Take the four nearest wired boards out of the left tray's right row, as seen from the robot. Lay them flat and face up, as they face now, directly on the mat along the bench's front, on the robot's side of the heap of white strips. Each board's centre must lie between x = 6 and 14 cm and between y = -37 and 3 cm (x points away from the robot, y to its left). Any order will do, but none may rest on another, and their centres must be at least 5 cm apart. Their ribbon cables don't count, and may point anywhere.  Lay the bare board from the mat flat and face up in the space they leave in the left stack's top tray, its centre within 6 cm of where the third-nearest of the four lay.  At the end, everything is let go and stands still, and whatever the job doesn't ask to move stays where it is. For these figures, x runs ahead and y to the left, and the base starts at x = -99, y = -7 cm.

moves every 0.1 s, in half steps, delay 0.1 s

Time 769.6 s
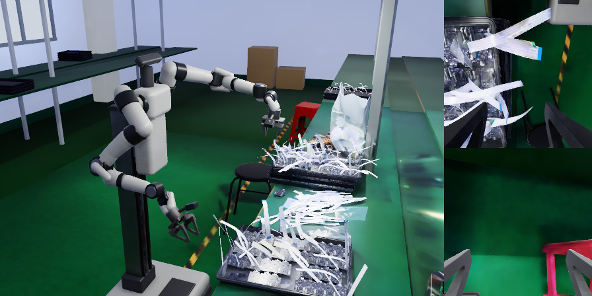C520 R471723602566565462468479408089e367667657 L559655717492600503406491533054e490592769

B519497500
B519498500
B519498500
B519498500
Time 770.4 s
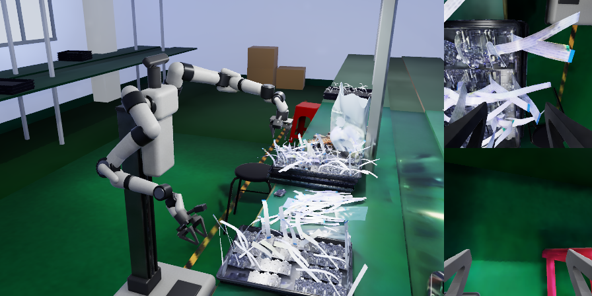C520 R480723598566565462468479408089e376667653 L568655713492600503406491533054e499592765

B519498500
B519498500
B519498500
B519497500
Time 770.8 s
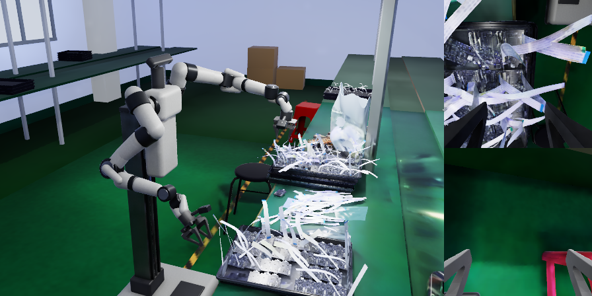C520 R484723596566565462468479408089e380667651 L572655711492600503406491533054e503592763

B519497500
B519497500
B519498500
B519498500
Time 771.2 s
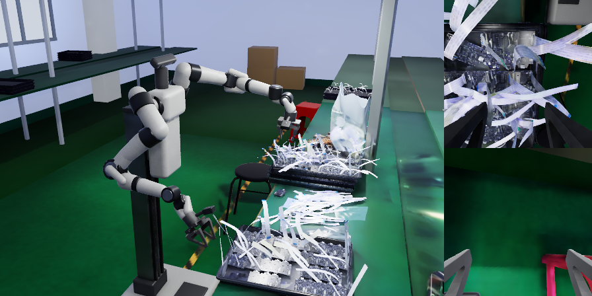C520 R489723594566565462468479408089e384667649 L577655708492600503406491533054e508592760

B519498500
B519497500
B519497500
B519497500
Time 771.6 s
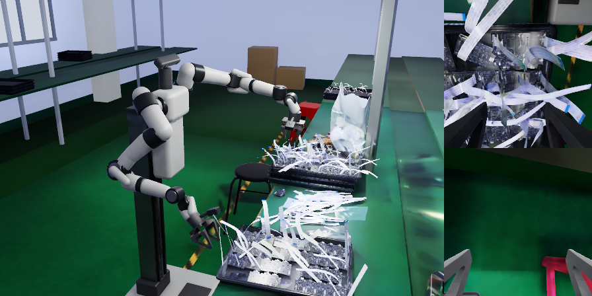C520 R493723592566565462468479408089e389667647 L581655706492600503406491533054e512592758

B519498500
B519498500
B514498500
B509498500
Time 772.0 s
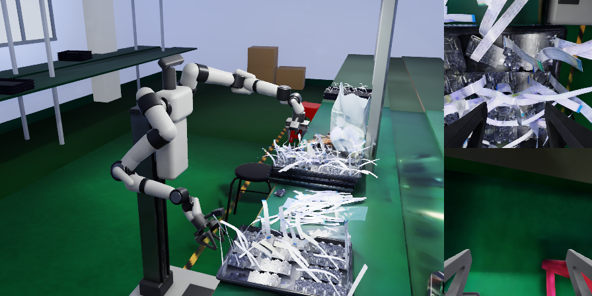C520 R498723589566565462468479408089e393667645 L586655704492600503406491533054e516592757

hold
hold
hold
hold
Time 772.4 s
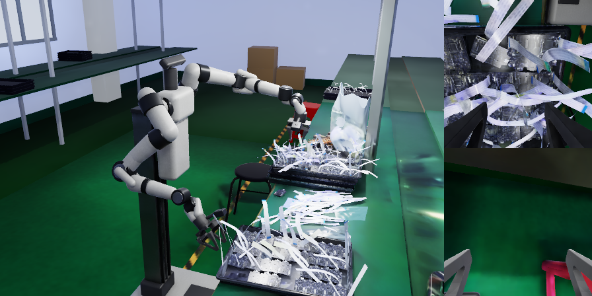C520 R498723589566565462468479408089e394667644 L587655704492600503406491533054e518592755

L503506497500492500496
L505514496502482499500
L510528492501462497500
L514542491500448496500e512504463
L514554491502444495500e515508454
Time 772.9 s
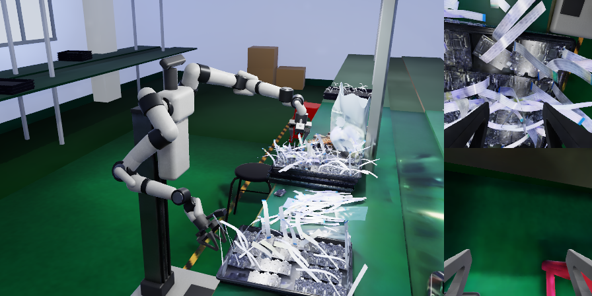C520 R498723589566565462468479408089e394667644 L589659703493600501401493510050e520594751

L512548487502442495500
L516542481502442493500
L516544481500442494500
L511552485500442496500
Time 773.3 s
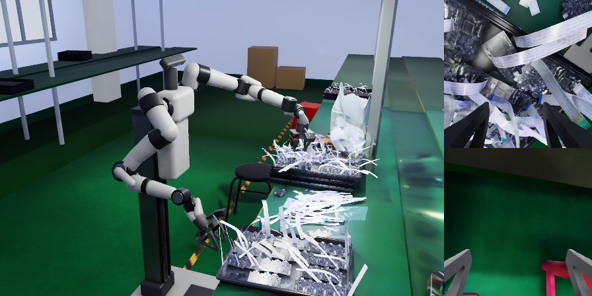C520 R498723589566565462468479408089e394667644 L591669701496600500405496469050e523599741

L511552485502442495500
L510544486503452497500
L508536486501460497500
L505524492501472497500
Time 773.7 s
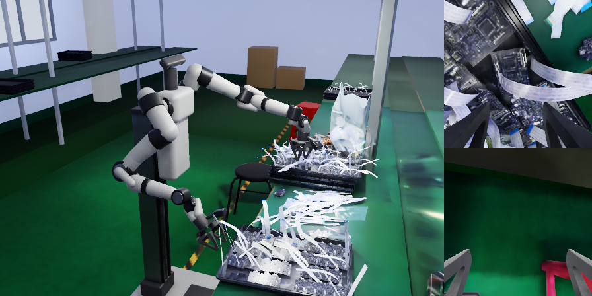C520 R498723589566565462468479408089e394667644 L593678698498600499422498438050e524607731

L504516499503482497500
L503508501503490497500
L502502506e500492494
L503500507e500488496
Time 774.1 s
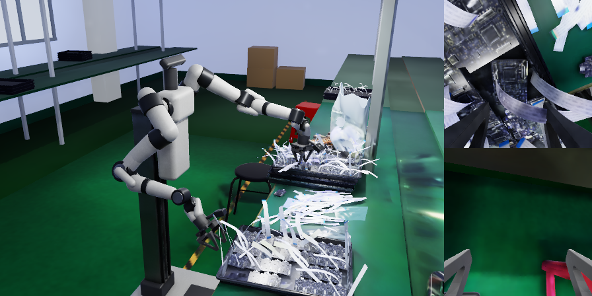C520 R498723589566565462468479408089e394667644 L593680697499600500427499431050e525610727

L503496507
L508492504
L506494504
L503496501
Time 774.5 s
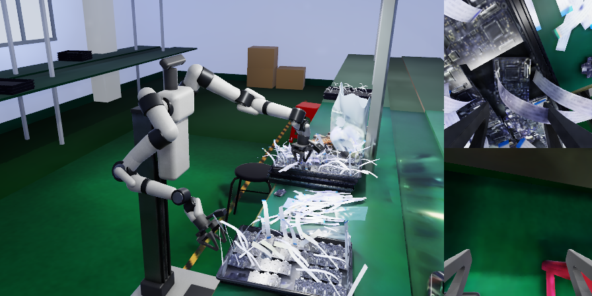C520 R498723589566565462468479408089e394667644 L594680698499600500428499431050e525609727

hold
hold
hold
hold
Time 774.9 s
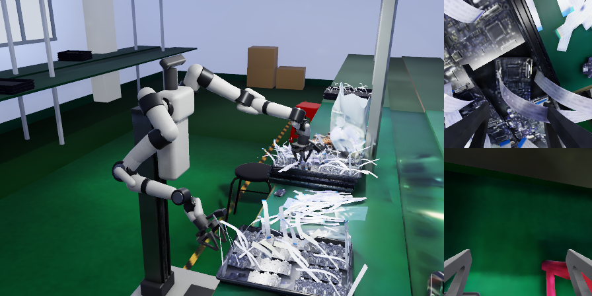C520 R498723589566565462468479408089e394667644 L594680698500600500428500431050e525609727

L501516502
L501530502
L498536501
L498532501
L500522500e499498485
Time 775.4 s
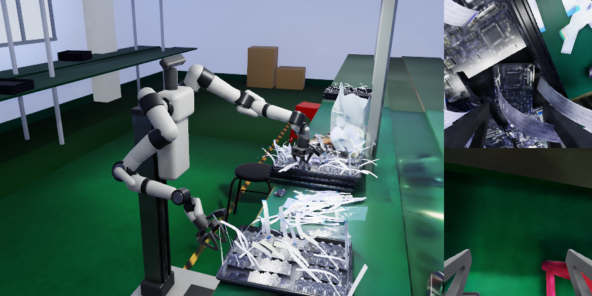C520 R498723589566565462468479408089e394667644 L594685698500600501427501431050e524611726

L501514497e500492487
L500510500
L503508497
L502512499
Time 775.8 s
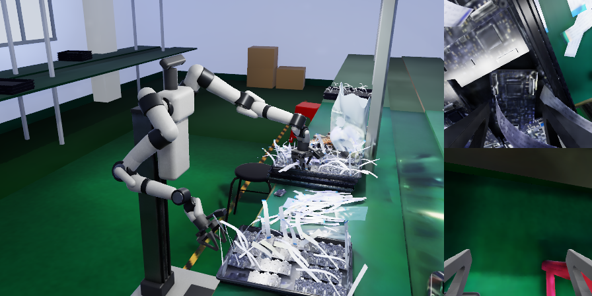C520 R498723589566565462468479408089e394667644 L594688698500600501427500431050e524611724

L500516500
L498512501
L498506501
Le500492494
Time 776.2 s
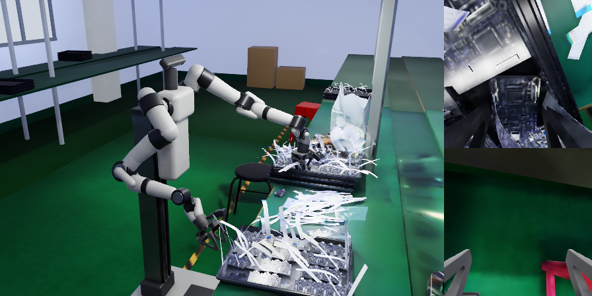C520 R498723589566565462468479408089e394667644 L594691698500600501427501432050e524612723

Le500490494
hold
L499498496
L497500497
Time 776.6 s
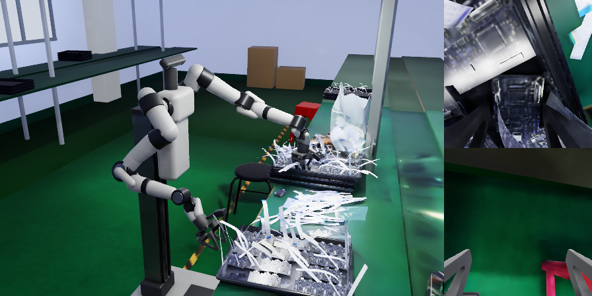C520 R498723589566565462468479408089e394667644 L595691699500600501428500431050e524611723

hold
hold
hold
hold
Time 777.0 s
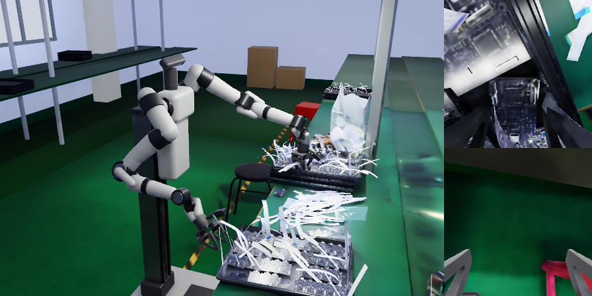C520 R498723589566565462468479408089e394667644 L594690698500600500428500431050e524611723

L501498502501500502495
L500498500501500502495
L499498498498500501490
L500496494498502501490
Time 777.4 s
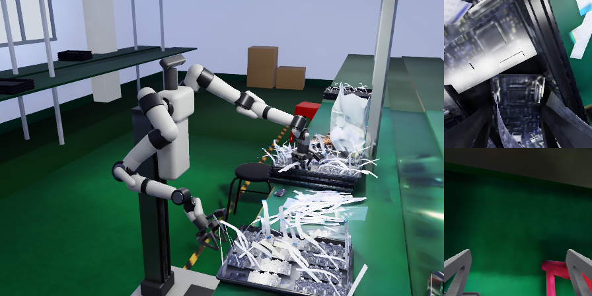C520 R498723589566565462468479408089e394667644 L594691698499600500428500431042e524611722

L499498498500500500490
L498500501500500500490
L500500500500500500495
L499498498500500500495
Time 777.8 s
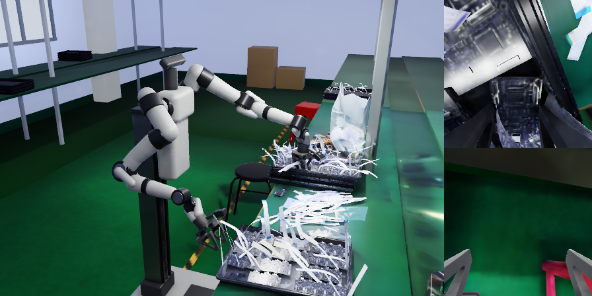C520 R498723589566565462468479408089e394667644 L595690698500600500428500431040e524611723

L501498502500500500495
L496474501500500500505
L493450503
L487436488498508501500
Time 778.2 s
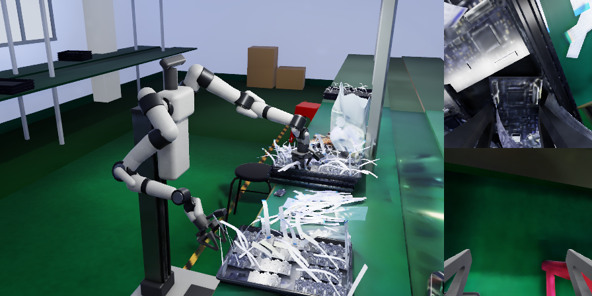C520 R498723589566565462468479408089e394667644 L593688698499600501427500431040e524609725

L486436480499518498500
L475460469500528500500
L471482468500534500500e497468520
L471492464498538501500e495470515
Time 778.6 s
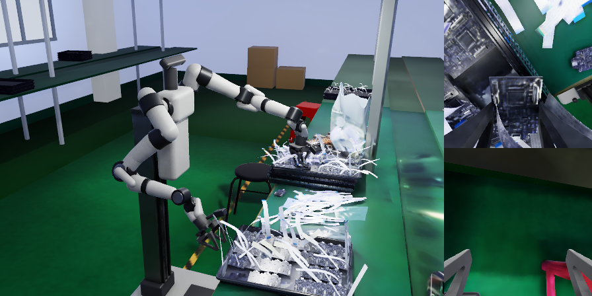C520 R498723589566565462468479408089e394667644 L588680691498600500416499446040e524604730

L478488463499540498500
L479484461499540498500
L475486460499540498500
L475492460499540498500
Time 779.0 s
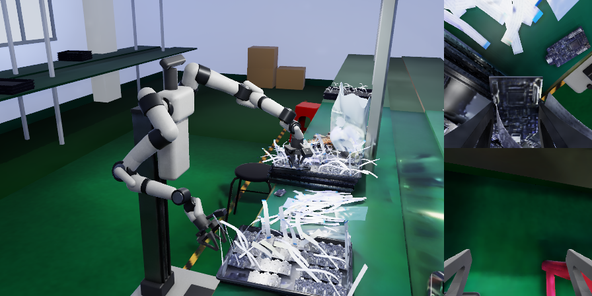C520 R498723589566565462468479408089e394667644 L582679683498600500404498472040e523600731

L475494462499540498500
L475498462502540499500
L473500461502540499500
L474504459499540498500
